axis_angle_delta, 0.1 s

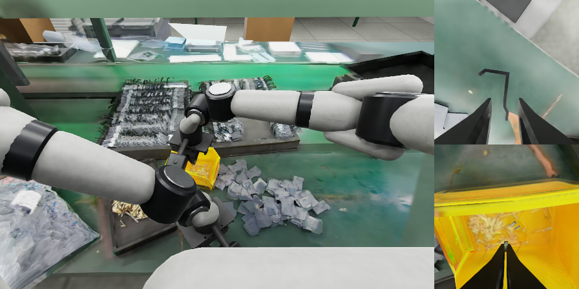R 462 127 58, 0 1 -100, 32 95 1, 2. L 254 83 29, -1 -1 -100, -59 81 0, 26. Base. Camera 64 62 535, 70 0 -72, 0 -100 0

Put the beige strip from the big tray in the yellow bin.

right position: -0.2 0.0 -2.2; rotation: -0.30 0.46 -0.83 1.5; gripper: 0.0
left position: 0.0 0.0 0.0; gripper: 2.7
base: 0.0 0.0 0.1
